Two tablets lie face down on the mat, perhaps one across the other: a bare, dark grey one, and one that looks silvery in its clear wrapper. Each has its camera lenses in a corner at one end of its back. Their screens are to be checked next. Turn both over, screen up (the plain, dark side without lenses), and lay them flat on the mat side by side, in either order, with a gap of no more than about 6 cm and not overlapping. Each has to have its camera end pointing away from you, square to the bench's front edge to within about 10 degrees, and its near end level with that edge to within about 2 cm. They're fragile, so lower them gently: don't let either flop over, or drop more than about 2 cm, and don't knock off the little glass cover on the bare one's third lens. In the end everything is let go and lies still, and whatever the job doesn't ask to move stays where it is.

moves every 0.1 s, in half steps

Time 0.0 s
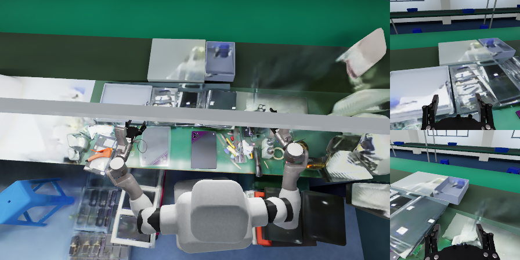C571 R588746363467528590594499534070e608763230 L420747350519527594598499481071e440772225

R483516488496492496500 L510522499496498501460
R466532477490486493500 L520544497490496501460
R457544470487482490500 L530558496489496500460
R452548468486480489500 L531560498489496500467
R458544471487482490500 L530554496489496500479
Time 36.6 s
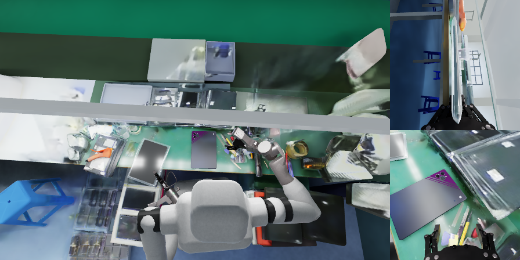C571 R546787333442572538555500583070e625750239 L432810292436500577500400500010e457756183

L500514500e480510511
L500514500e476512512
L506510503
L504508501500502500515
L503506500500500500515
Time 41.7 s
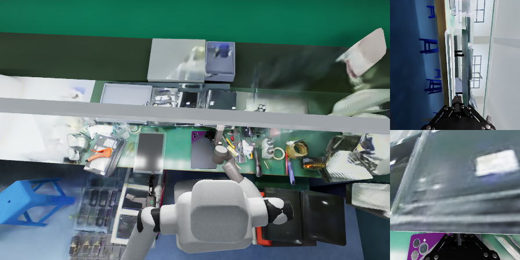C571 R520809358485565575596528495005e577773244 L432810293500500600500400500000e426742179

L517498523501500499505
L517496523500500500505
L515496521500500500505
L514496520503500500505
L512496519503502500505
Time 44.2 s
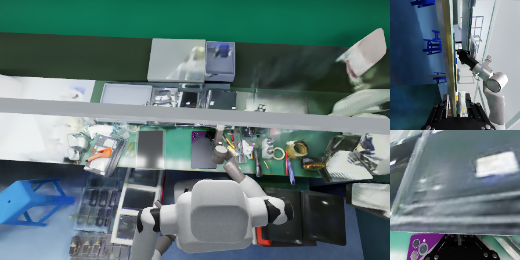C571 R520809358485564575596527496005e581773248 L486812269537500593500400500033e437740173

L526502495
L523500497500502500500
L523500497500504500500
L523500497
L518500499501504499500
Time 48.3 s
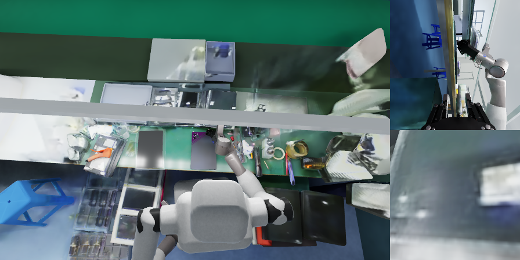C571 R520812359480577561596529495004e578772254 L495813267541500591500400500033e440742174

R498518475487496498500e507498507
R499518473484494498500
R498518472483494497500
R498518472484494498500
R498518472483494500500
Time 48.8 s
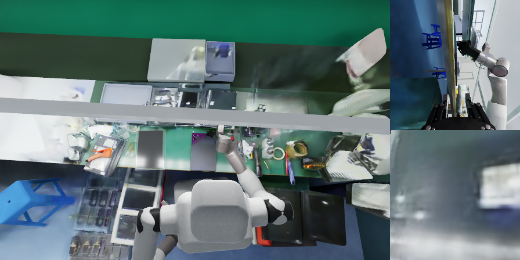C571 R520812356478582553596529495003e578772256 L495813267541500591500400500033e440742174

R499520470483494500500
R500500500500500500500
R500500500500500500500
R500502494
hold
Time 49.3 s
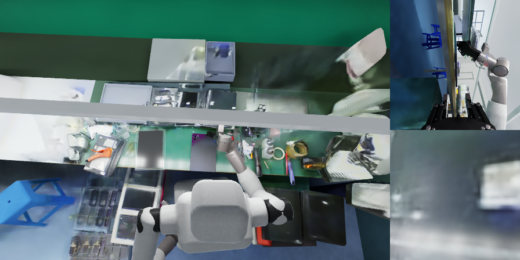C571 R520812355477583550596529495003e577772256 L495813267541500591500400500033e440742174

hold
hold
R500500497497500500500
R500502494496498499500
R502504493493496498500
R502508490490496498500
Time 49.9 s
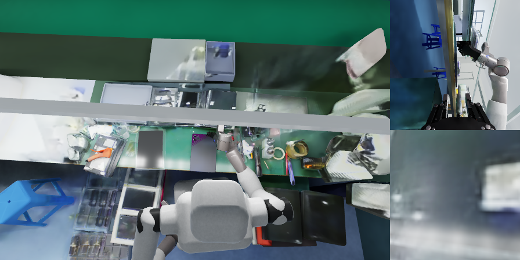C571 R520812354477585547596528496003e576772257 L495813267541500591500400500033e440742174

R503508489490498498500e511496514
R503508489492498500500e518494516
R506506489492496497500
R506504489490496498500
R503504489489498500500
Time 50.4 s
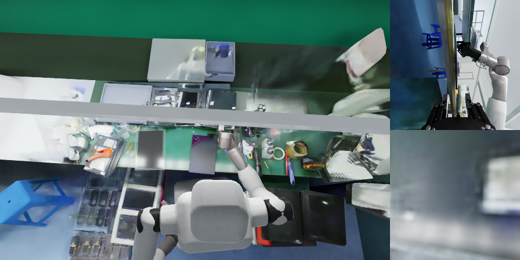C571 R520813351476589539596528496003e578771259 L495813267541500591500400500033e440742174

R503504489492498500500e517494517
R503504489492498500500e527492522
R509504489490496498500
R507502487490496498500
R509502486489498500500
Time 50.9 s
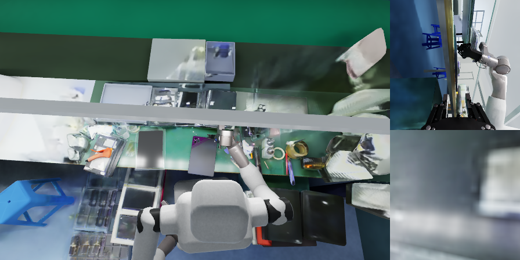C571 R521813348475592531596528496003e580770263 L495813267541500591500400500033e440742174

R506502486489498500500e531486526
R503502486490498498500e543482533
R511502489494498497500
R510500487496500499500
R507502485e532488510
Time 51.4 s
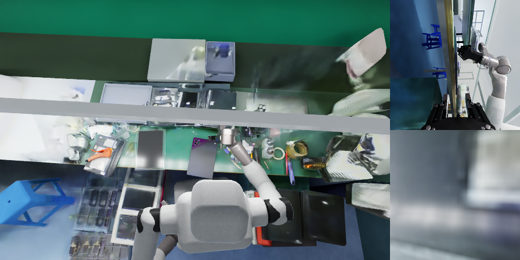C571 R522814344474593524596528495003e586768266 L495813267541500591500400500033e440742174

R504502482497500500500e541486510
R507500482497500500500
R507500482
R504502482e533488502
R504502482499502501500e540484506
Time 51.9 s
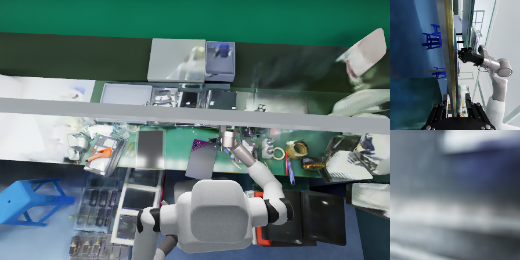C571 R522814339473593523595529493003e593765267 L495813267541500591500400500033e440742174

R509500483
R507500482500502500500
R503502480e531486503
R503502480499502501500e537480509
R507500482
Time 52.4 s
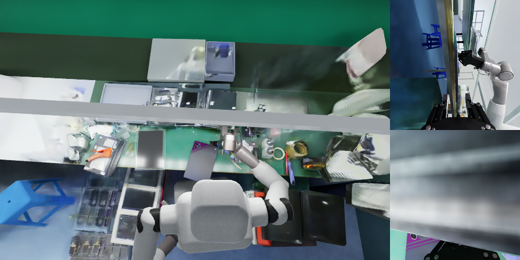C571 R524813335473593523595530491003e600762268 L495813267541500591500400500033e440742174

R507500482499502501500
R504502487
R503502489e525480514
R503500486e531474520
R506500489
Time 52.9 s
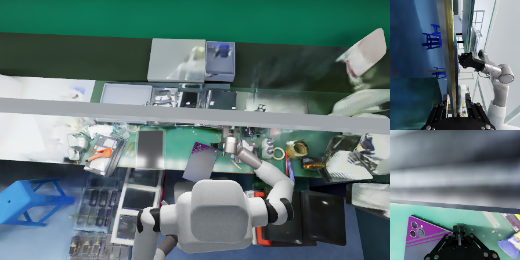C571 R524813332472593523595531490003e605759268 L495813267541500591500400500033e440742174

R504500490499500499500
R503500489
R503502492e515486510
R501502496e514486511
hold
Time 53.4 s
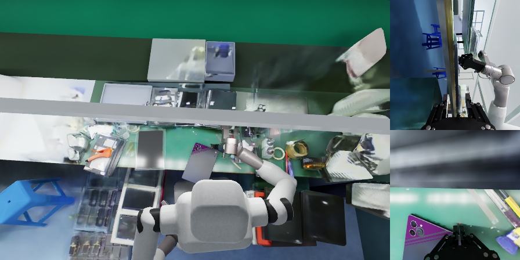C571 R525814330472593522595531490003e608757269 L495813267541500591500400500033e441742174

hold
hold
R503490503508500500500 L497500514500494500500
R504480504516498499500 L493500530500486500500
R506468503523498500500 L492498544501482501500
R508458506528500503500e541476485 L491498551501480501500
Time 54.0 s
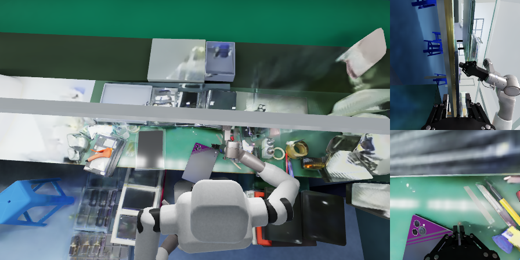C571 R526809332472590534595532494003e612755267 L494813273532500595501400500033e444744174

R517456503527498505500e553466482 L497498551501486499500
R524458502525494503500 L501496547501490499500
R525466500523484500540 L505496542
R524474499520474497540 L508498540
R527478502517470495540 L508498534
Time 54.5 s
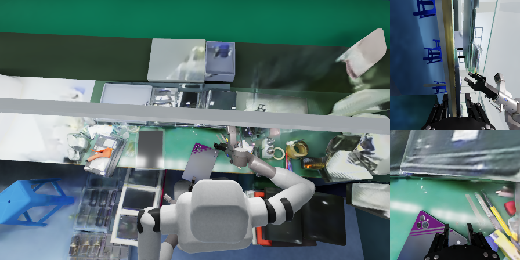C571 R531800332465581547593533514040e624746263 L495813283526500596501400500033e449748176

R527480502516468493536 L508496528
R527480505517468492524 L505496514501500499466
R527480505517468492511 L503498506501500499466
R525480503516468490500 L501500501500500500479
R527480505516468490500 L501500501500500500493
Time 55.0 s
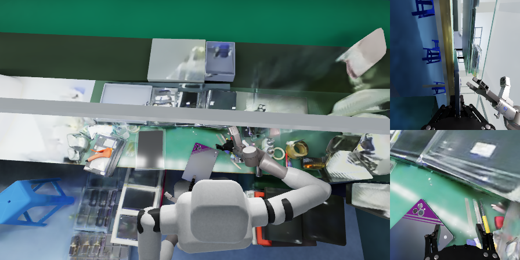C571 R536795333456577547586523545069e633733260 L495812286526499596500400499007e449749178

R524478505516466493500 L501500501500500500493e487502504
R527480505516468493500 L501500501500500500493e487504504
R528480506517468492500
R527482505514470492500
R520488506509482494500
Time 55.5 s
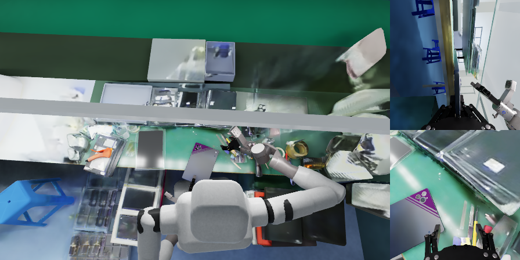C571 R542790333447574542571511570069e639722258 L496812286526499596500400499007e448750178

R514490506507486496500
R511490503509484497500
R514488506510484496500
R513492504507486496500
R511490503506486497500
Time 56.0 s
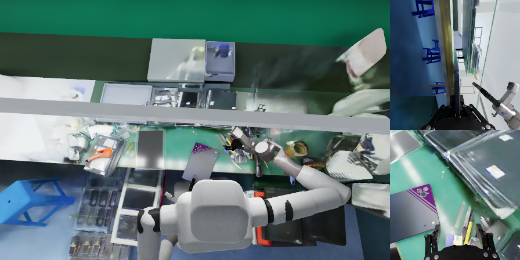C571 R544788333444573539560504580069e640718257 L496812286526499596500400499007e448750178

R511490503509486497500
R513490504509488497500
R507496502504494499500
R503498503
hold
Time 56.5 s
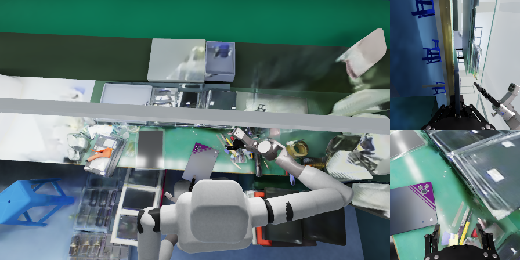C571 R546787333442572538555500583069e641715256 L496812286526499596500400499007e447749178

hold
L500490500
L500480500
L482466498504502510493
L463458500508504520493
L455454502511504531493
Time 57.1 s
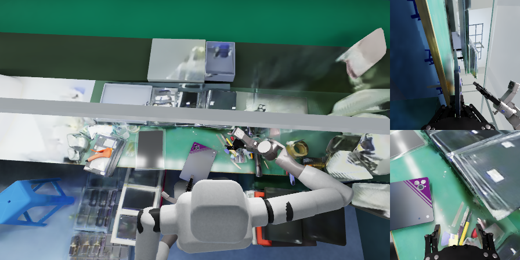C571 R546787334442572539555500583069e641715256 L491807286528501596512401497007e443745176

L459450504512504536493
L462442504515504541493
L460440505516506545493
L460436505519506548493
L460436505521506553493e478456483
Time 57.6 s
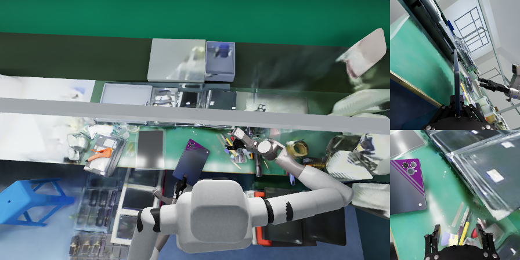C571 R546787334442572539555499583069e641715256 L481795287533501594550415483007e434737172

L463438505522506557493e486458483
L460438508525504560493
L463444508527504563493
L465448507527504565493
L467460507527504565493
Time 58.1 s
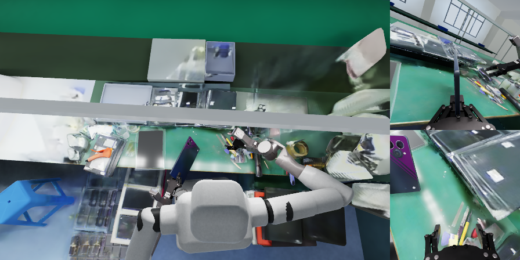C571 R546787334442572539555500584069e641715256 L473783288539501592586462464007e433729169

L469466508530502565493
L472480508530500565493
L474488508532498567493
L477502508530496568493e586524491
L479510510530494565493
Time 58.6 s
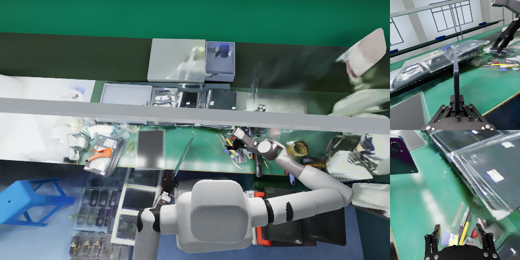C571 R546787334442572539555500584069e641715256 L470781288541501591587530460007e447730166

L481522510532494564493
L484528510530494563493
L487538510528492560493e573544529
L489540511529490558493e549540530
L498544507528492557493
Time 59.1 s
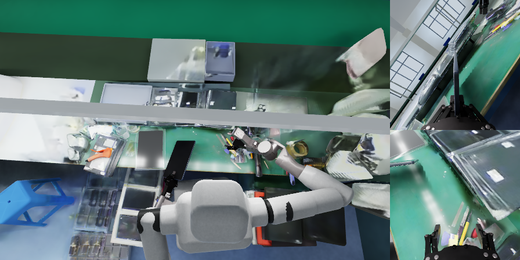C571 R546787334442572539555500584069e641715256 L469792289538502592554580476007e465741171

L503548509526492555493
L504548510523492550493e467526512
L510544507521494544493e443520505
L524542502518498541493
L525538503515498536493
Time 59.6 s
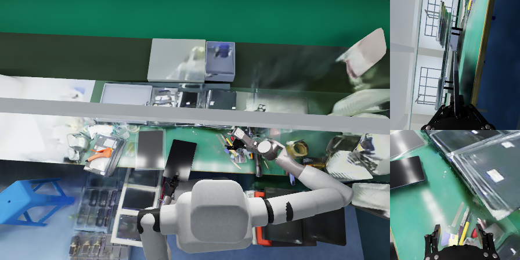C571 R546787334442572539555500584069e641715256 L472806290534502594514599494007e461747175

L527528507512496530493e473518512
L532522507512496524493e467514509
L528510500507502513493
L513500502
L499494504
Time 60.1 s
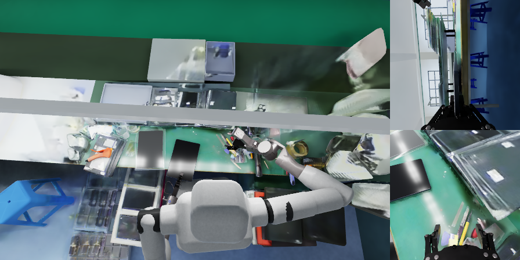C571 R546787334442572539555500584069e641715256 L477810290532502595500600498007e458749177

L497492503
L497492503
L497492503
L499492501
L499496501
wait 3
L500504500
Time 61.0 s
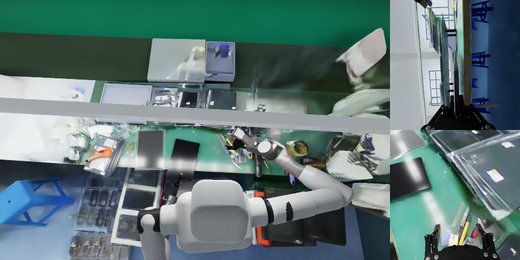C571 R546787334442572539555500584069e641715256 L476810291532500595500600500007e457749177

L500510500
L500514500
L501514501e466510508
L501510501500500500515e466506505
L509506497500502500515
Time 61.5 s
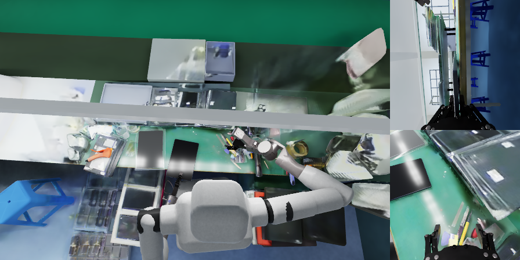C571 R546787334442572539555500584069e641715256 L476811291531500595500600501014e453751178

L507504499500500500513
L503506497
L503508497
L503510497
L503508497
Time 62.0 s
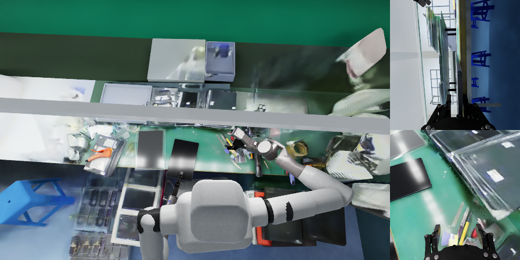C571 R546787334442572539555500584070e641715256 L476812291531499595500600501021e453751179

L501504499
hold
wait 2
L504500482500508500500
L509500466500514500500
L511504448497518500500
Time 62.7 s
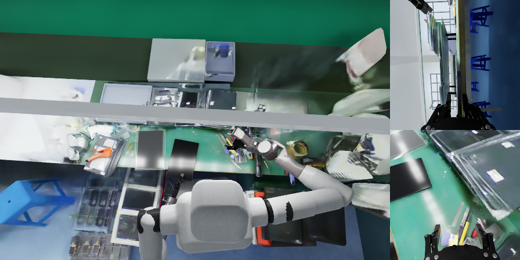C571 R546787334442572539555500584070e641715256 L478812287537499593500600501021e450750178

L514504439497520500500
L511502445499520501500e446482494
L509500458500520500500e448486498
L507496476500518500484
L504494490500514500484
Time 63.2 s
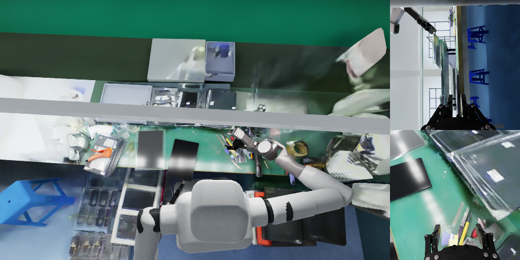C571 R546787334442572539555500584070e641715256 L480812277551500586500600500010e441747177

L501492501500512500490
L501494507500508500500
L501494516
L503496520
L504496521
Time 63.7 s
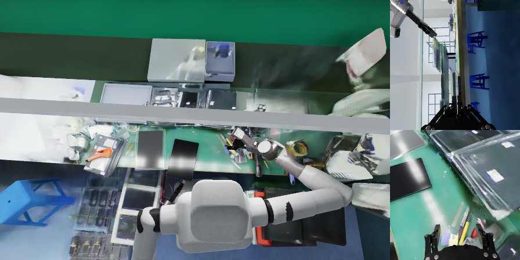C571 R546787334442572539555500584070e641715256 L481811279555501583500600499001e439747178

L507496521
L507494521
L507494524501502499505
L508494523501502499505
L507494524
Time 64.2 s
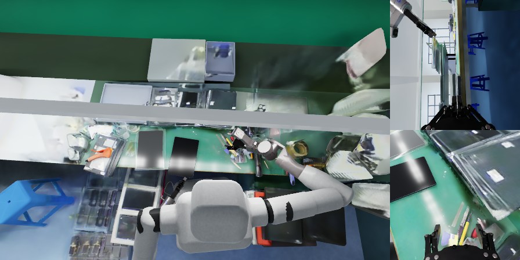C571 R546787334442572539555500584070e641715256 L483811283556501583500600499001e439750180

L508496523
L508494523
L508494523
L508494523
L510496524
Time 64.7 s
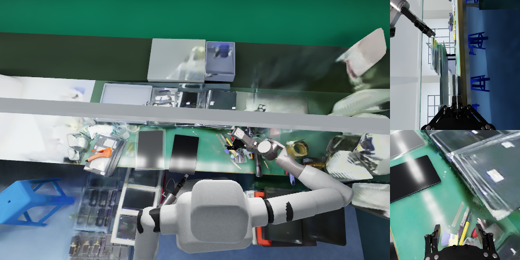C571 R546787334442572539555500584070e641715256 L485811288556501583500600499001e440752182

L508496523
L508496523
L507496521
L505496517
L504496513
